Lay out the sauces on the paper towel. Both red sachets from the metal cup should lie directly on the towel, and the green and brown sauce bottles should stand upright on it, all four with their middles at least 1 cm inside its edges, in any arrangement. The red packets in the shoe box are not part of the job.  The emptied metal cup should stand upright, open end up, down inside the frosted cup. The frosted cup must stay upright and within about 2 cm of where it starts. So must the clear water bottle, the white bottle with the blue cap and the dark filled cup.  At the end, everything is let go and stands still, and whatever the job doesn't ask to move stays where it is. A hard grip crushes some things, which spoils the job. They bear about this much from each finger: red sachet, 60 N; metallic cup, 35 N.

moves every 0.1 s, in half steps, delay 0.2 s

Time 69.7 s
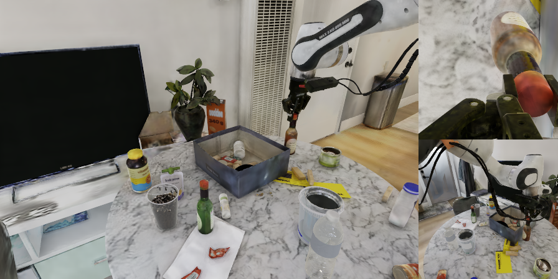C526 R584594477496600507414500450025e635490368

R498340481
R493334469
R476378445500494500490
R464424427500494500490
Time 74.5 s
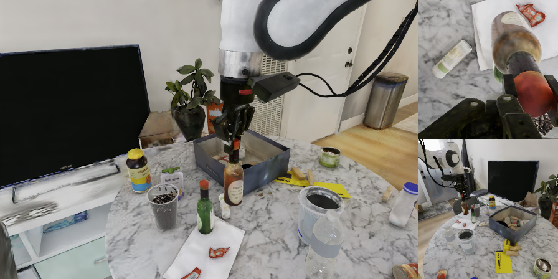C526 R513576376494600502436498423025e623470332

R503592505508500502490
R505576505508500500490
R507580506508500500490
R505576505508498500490
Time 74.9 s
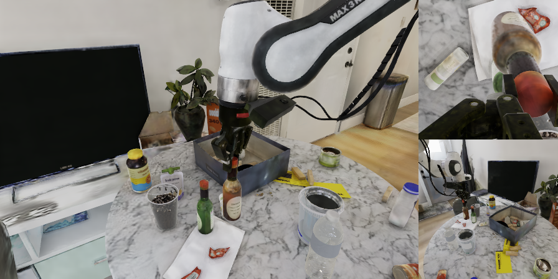C526 R513588375494600502436497424025e619473336

R505574505508498502490
R505558505508498502490
R505550505508500502490
R505542505508500500490
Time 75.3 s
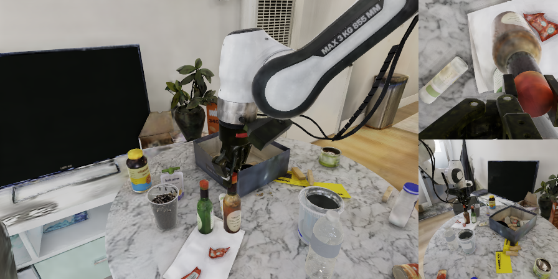C526 R513598375494600502436497423025e616477339

R505538503510500500490
R505534503510498500490
R505530503508498502490
R507526504508498502490
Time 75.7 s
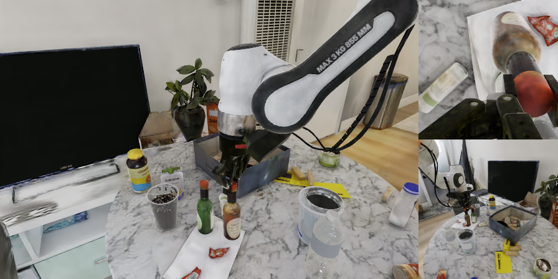C526 R513603376494600502435498424025e614479340

R507524504508498502490
R507524504508498500490
R508524502508498500490
R508518502508498500490
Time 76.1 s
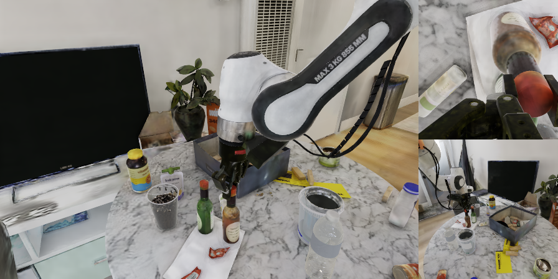C526 R513607376494600502435498424025e613480341

R505512503508498502490
R505506503508498502490
R507504504508498502490
R507504504508498500490
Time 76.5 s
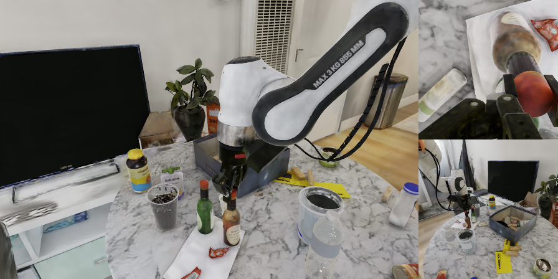C526 R513608376494600502436498424025e612481342

R507504504508498500490
R508504500506500499490
R509502498
R506498499
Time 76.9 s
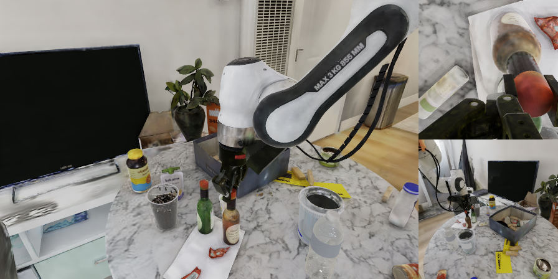C526 R513609376494600504436499423025e612481341

R506496499
R506496501
R506496501
R506496501
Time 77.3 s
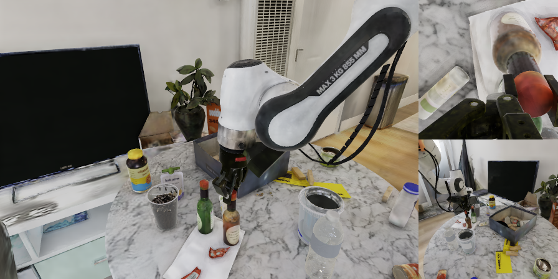C526 R513609376494600505436500423025e612481341

R504496501
R500496498
hold
hold
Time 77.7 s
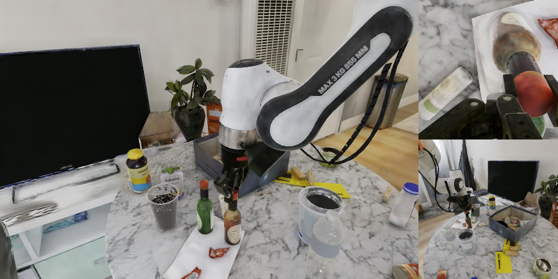C526 R514609376494600505436500423025e612481341

R499500498500500500522
R500500498500500500522
R500500498500500500522
R500502498500500500514
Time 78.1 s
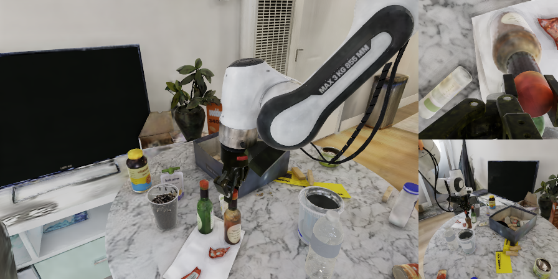C526 R513608376494600506436500423037e612480340

R502506499498500500505
R503508497
R502508499
R500506500
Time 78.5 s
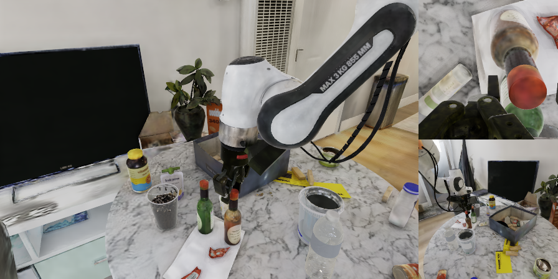C526 R514608376494600506436500423047e613480340

R498504501
R498504501
R498504501
R498504501
R498480501
R496454499
R501412494500498500508
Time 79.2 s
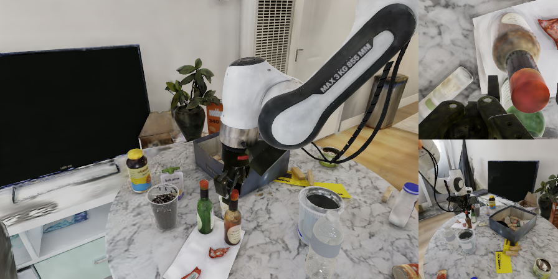C526 R514608376494600506436500424047e613479340

R507374489500498500508
R522362479498498500526
R537366468499498498521
R544394465499496498529
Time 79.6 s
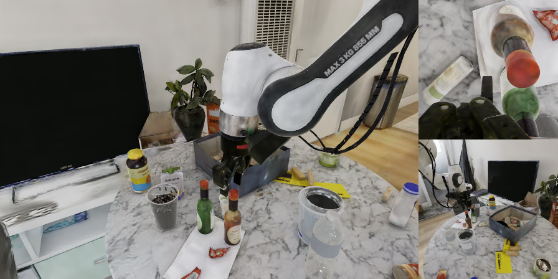C526 R513596376493600506435500424059e617476337

R545422466499496498519
R537456474497496497510
R529478482
R521492489
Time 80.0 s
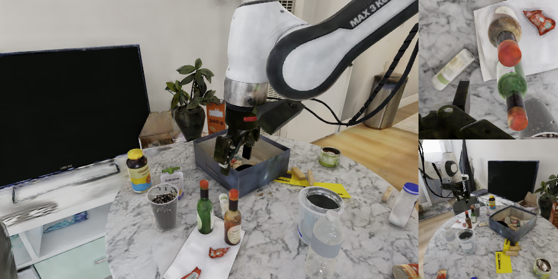C526 R517582373493599507435501424087e623469331

R515496491
R511494490
R509492490
R508490492
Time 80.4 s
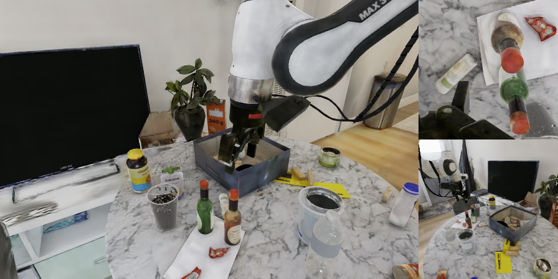C526 R518583372494600506435501424087e625468329

R505492495
R505494497
hold
hold
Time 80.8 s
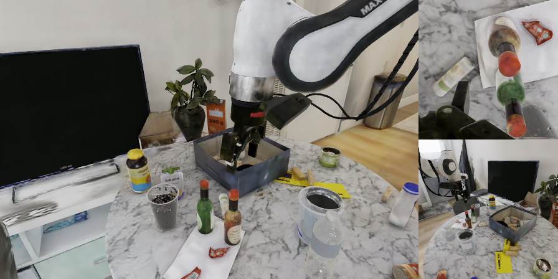C526 R519581371494600505436500423087e625468329

hold
hold
hold
hold
